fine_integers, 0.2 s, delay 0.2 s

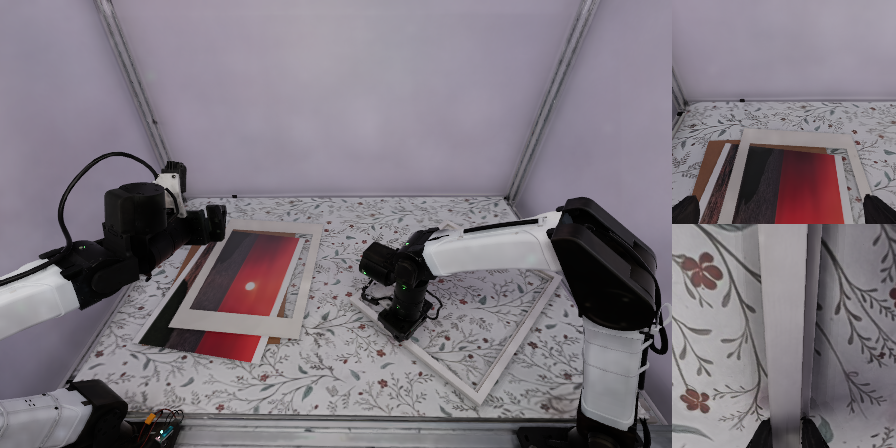R 208 -119 23, 1 1 -100, 71 -71 0, 15. L 328 290 267, 95 -7 -29, -6 -100 5, 89. Camera -179 3 650, 77 2 -63, 2 -100 -2
20830,-11932,2330,-28988,-12026,-132,1497,32850,28989,26733,24591,-274,18245,8880

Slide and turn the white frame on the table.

16590,-13169,2431,-26949,-16316,-155,0,32851,28991,26744,24588,-273,18249,8880
